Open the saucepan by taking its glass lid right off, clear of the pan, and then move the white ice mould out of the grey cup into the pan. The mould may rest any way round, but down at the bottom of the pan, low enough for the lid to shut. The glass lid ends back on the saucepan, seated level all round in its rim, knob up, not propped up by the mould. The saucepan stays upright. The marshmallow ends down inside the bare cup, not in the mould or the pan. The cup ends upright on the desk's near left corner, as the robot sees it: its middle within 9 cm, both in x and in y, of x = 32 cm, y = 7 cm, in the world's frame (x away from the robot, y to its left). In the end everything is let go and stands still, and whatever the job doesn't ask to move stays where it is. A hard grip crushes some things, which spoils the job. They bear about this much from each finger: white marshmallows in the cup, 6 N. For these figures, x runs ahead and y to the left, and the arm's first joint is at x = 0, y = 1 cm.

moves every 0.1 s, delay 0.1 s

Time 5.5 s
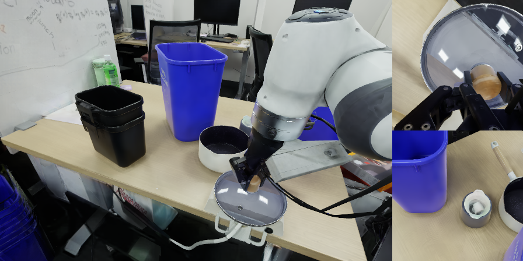C533 R533590332496599513405500468037e613447291

R498501500500500500523
R498500500500500500515
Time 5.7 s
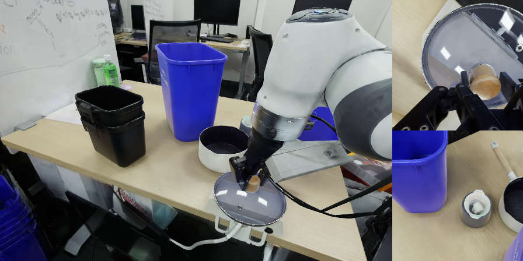C533 R533590332496599513405500468049e613447291

R498500500500500500506
hold
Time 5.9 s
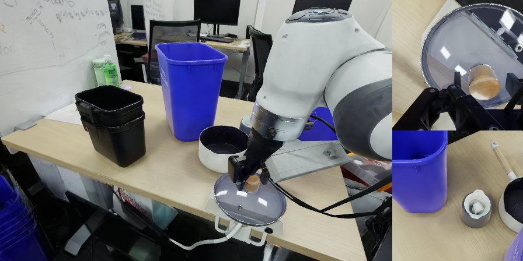C533 R532590332496599513405500468060e613447291

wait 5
R501486503
R502471505501501500500
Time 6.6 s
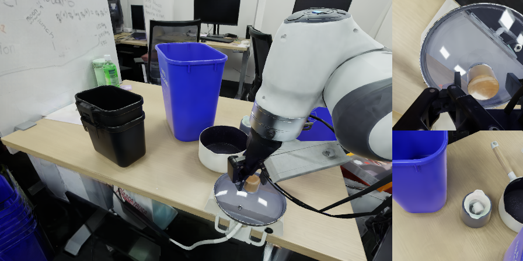C533 R532590332496599513405500468060e614446291

R512471527505505500489
R520484545509510500489
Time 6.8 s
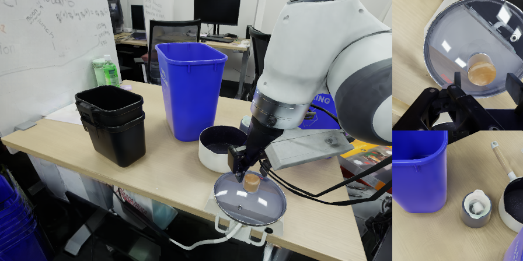C533 R533583335496599515405501470059e617445289

R525502563512512500480
R522505563513512501489
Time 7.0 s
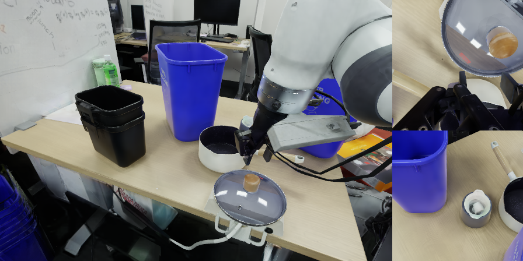C533 R538581346498597522402503478048e620444290

R522503562513512501487
R522502563512511501500
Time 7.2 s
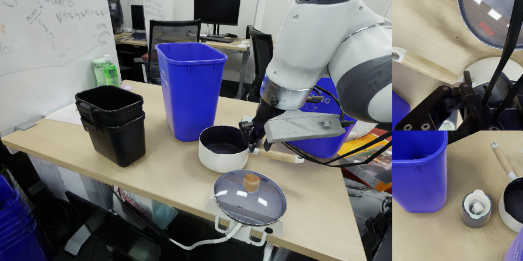C533 R543581359500595531401504488038e618445293

R522501563511511501500
R521501563511511501500
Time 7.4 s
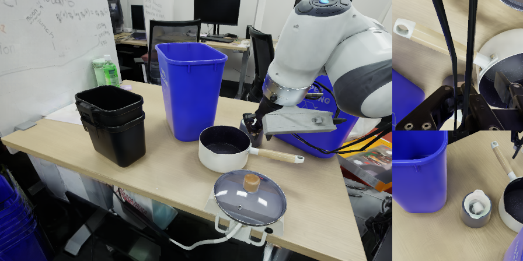C533 R548582372503592539400504497034e617446297

R521499562512512500500
R522497562512512500500
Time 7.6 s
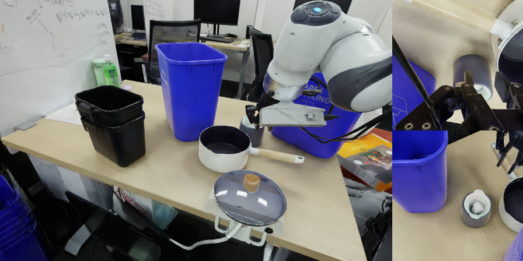C533 R553582386506589546400504506034e614448300

R521498559512512500500
R520501556512511501500
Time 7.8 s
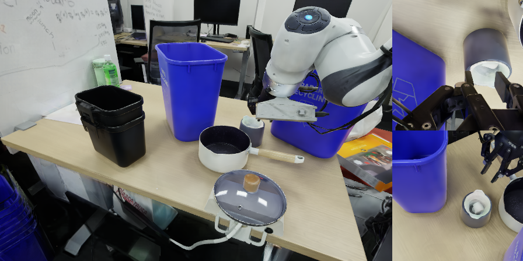C533 R558581399511584552401503516034e611451304

R511513536508507500500
R504523519504503500500
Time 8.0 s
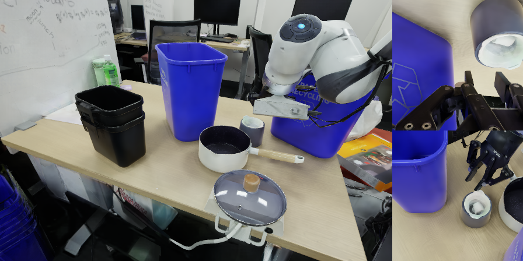C533 R562582409515580558403501524034e608454307

R500517504
R500503502
